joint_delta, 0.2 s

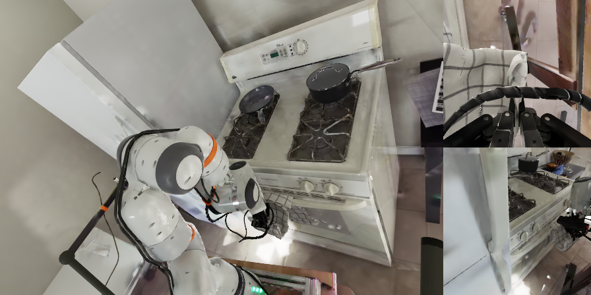R joints -49 15 34 -163 -27 159 112, 266 -26 -160, -26 6 -96, -95 18 27, 6. Camera -97 -489 735, 58 57 -59, 26 -81 -53

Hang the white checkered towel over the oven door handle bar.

R506492495493493504507494
